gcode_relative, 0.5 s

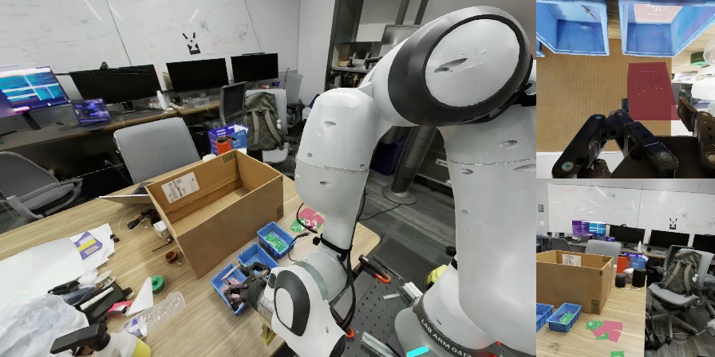R 432 305 147, 91 14 -38, -15 99 -1, 57. Camera 99 395 738, 65 -47 -59, -62 -79 -5

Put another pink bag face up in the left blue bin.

G91 G1 X0.1 Y-0.1 Z-0.7 A0.0 B0.0 C0.0 S17.1
